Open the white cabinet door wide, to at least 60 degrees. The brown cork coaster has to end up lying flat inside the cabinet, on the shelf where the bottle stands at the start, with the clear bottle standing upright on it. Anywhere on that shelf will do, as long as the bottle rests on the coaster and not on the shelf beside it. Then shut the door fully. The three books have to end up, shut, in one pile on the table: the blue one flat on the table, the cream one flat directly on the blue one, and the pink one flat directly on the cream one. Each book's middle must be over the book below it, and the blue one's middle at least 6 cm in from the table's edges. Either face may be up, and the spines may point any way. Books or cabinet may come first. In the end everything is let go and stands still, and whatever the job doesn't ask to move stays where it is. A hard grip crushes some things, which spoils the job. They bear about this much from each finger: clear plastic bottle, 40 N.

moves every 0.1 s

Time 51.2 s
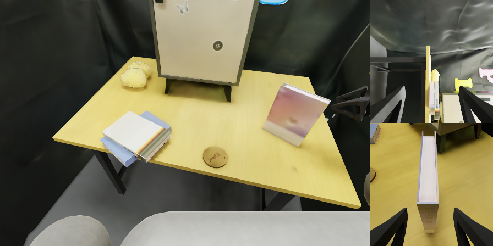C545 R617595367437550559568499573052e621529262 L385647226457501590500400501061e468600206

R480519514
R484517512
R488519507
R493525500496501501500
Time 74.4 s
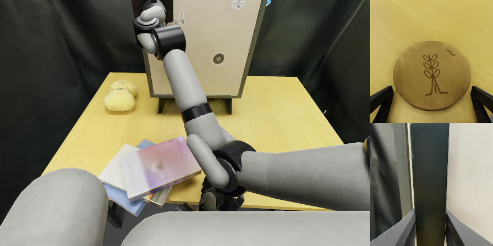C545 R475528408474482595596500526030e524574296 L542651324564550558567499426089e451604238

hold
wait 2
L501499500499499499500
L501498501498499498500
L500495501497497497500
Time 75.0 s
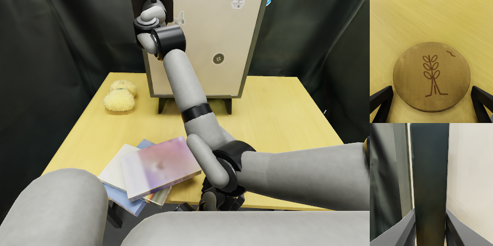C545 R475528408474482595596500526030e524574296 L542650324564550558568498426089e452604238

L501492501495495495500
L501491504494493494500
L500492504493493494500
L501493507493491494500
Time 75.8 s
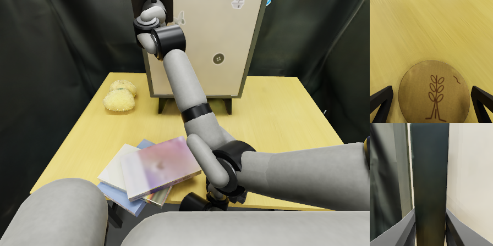C545 R475528408474482595596500526030e524574296 L544646329559553562579478443089e464608234

Re500500500 L504500507498496498500e510502503
L501505506498498500500
L504506507
Re500500500 L503505505e503501505
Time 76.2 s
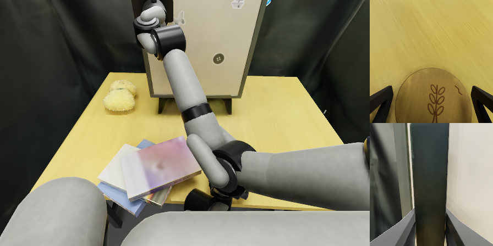C545 R475528408474482595596500526030e524574296 L547646332557553563581476447089e468609236

L504503505
L506503502
L507502500500501499500
L509499497500505499500
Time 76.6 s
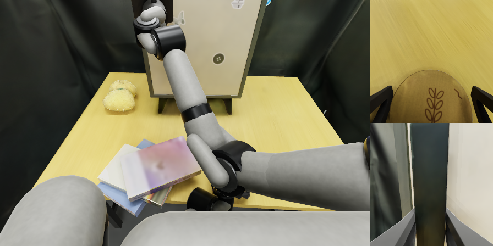C545 R475528408474482595596500526030e524574296 L549647333558554562580475446089e469609237

L510499494500507499500
L511500491500510499500
L511504487499511500500
L509505487499511501500e492499505
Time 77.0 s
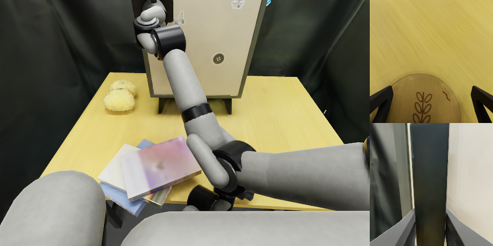C545 R475528408474482595596500526030e524574296 L554646331566552554573475436089e467608241

L510503487499512500500
L509503487500512500500
L508504487500511501500
L507504487500511501500
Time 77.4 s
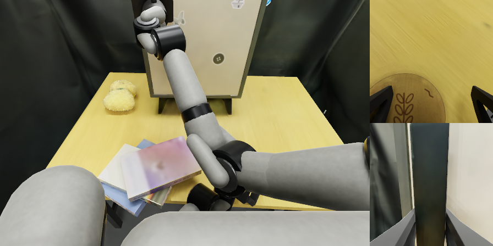C545 R475528408474482595596500526030e524574296 L558646326574552543562475426089e464608244

L507503486499511501500
L505504488499509501500
L505504487500508501500
L504504488500505501500
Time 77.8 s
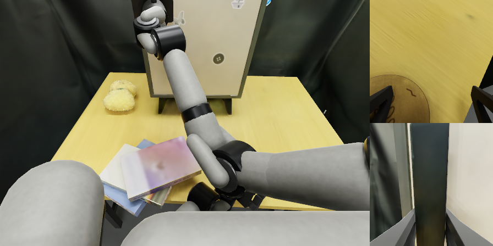C545 R475528408474482595596500526030e524574296 L561646321578552535553475419089e462607246

L503504489
L503503490
L503503490
L502503492
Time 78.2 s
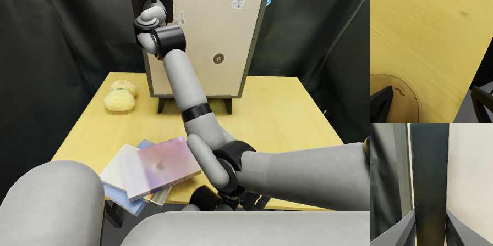C545 R475528408474482595596500526030e524574296 L563646319578553533552475418089e462607246

L500503494
L499503495
L499503496
L499503496
L499503496
L499503496
L499502497
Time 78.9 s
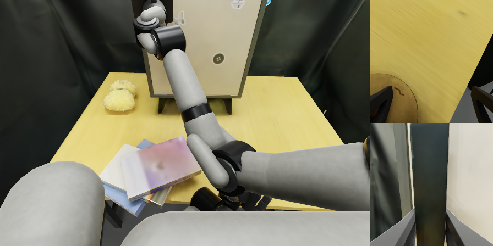C545 R475528408474482595596500526030e524574296 L563646318578552534552475418089e462607245

L499502498
L499502499
L500502499
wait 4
L500498500
L500495500
L496491504499499500500
L492488509500497500500
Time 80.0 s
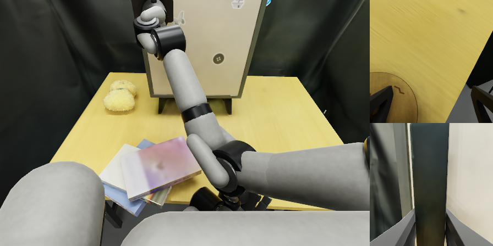C545 R475528408474482595596500526030e524574296 L562646317577554533552475419089e461607245

L486489518500493499500
L480491525500491498500
L477494527500490499500
L478494527501490499500
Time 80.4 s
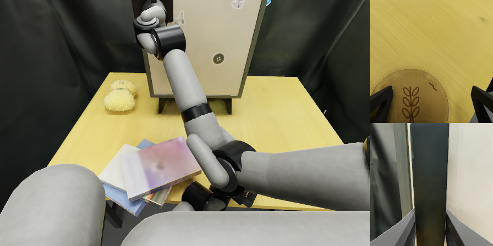C545 R475528408474482595596500526030e524574296 L555645324574554541561475425089e461607244

L482495524501491499500
L486494521500492498500
L494495514500495497500
L498498509501497498500
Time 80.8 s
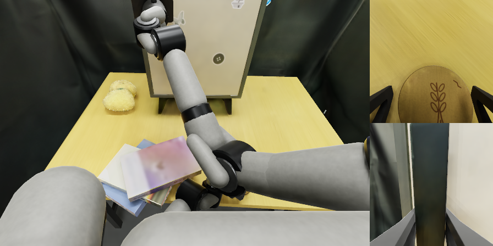C545 R475528408474482595596500526030e524574296 L548646331569555548568475431089e461607242

L502499505
L502501504
L502498505
L502496506
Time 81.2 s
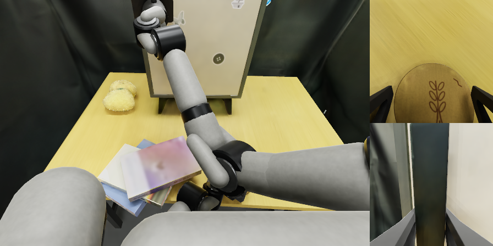C545 R475528408474482595596500526030e524574296 L548648330569554548568474431089e462607242

L501496506
L500496505
L500495505
L500495505
L500496505
L500495505
L500496505
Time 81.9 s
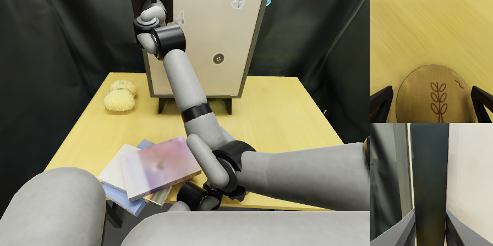C545 R475528408474482595596500526030e524574296 L548648331569554549568474432089e462608242

L501496504
L501497502
L500498501
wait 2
L502499499
L504500498
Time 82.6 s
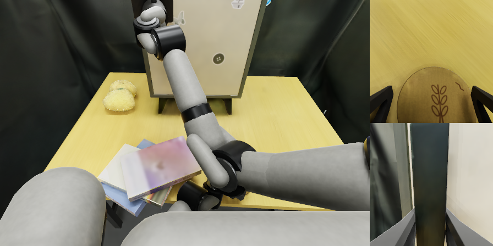C545 R475528408474482595596500526030e524574296 L548648331569553549569474432089e462608242

L508500494501503500500
L512500490501505500500
L514501485500506500500
L513500485500507500500
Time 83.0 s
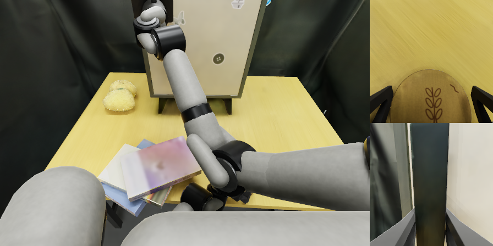C545 R475528408474482595596500526030e524574296 L552647329571552547566475429089e463608242

L512501483500508500500
L510503483499508501500
L510503482499508501500
L510503482499508501500
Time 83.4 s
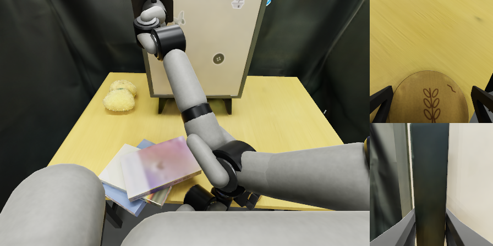C545 R475528408474482595596500526030e524574296 L558646323576551539557475422089e461607244

L509504482499507501500
L507505482499507501500
L505505485499505501500
L503505489499504501500
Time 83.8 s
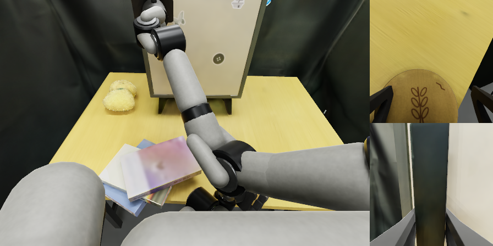C545 R475528408474482595596500526030e524574296 L560646319578551535552475418089e460606244

L501505492
L500505493
L500505494
L500505495
L500505494
L500505494
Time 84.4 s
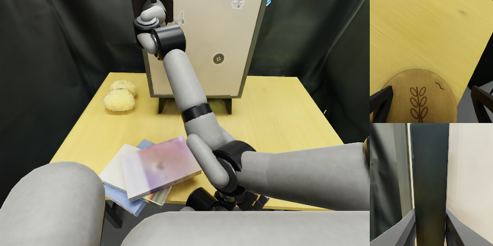C545 R475528408474482595596500526030e524574296 L561646318579552533551475418089e460606245

L500504495
L500504497
L500503497
L500503497
L500503497
L499502498
L499503498
L499502498
L499502498
L500502498
L499502499
L499502499
L499502499
L499502499
L500502499
L499498499
L499495499
L497490502
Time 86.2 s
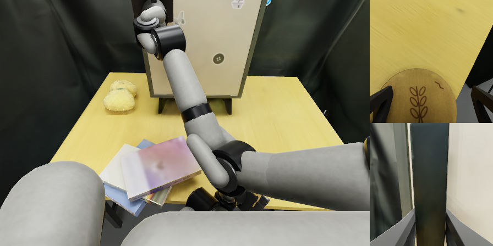C545 R475528408474482595596500526030e524574296 L561646316579553532550475417089e459606245

L496485508500499501500
L492486517
L489487525
L489489527
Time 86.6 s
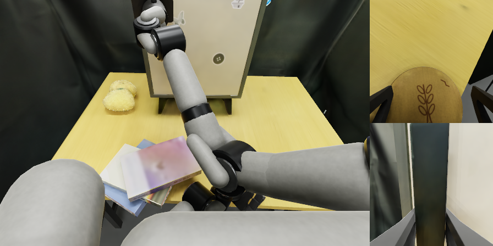C545 R475528408474482595596500526030e524574296 L558646318578555530550474417089e458606246

L492492523
L498496513
L501499509
L503497507502499497500
